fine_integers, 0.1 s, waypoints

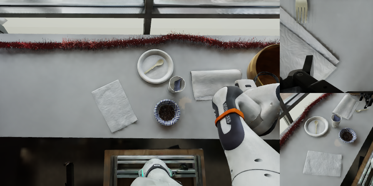R 343 -319 168, 2 2 -100, -74 68 0, 88. Camera 265 83 940, 19 0 -98, -1 -100 0
34318,-31938,16797,-12521,28485,162,8759

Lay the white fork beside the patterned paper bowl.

34289,-37719,13956,-13117,28568,65,8733
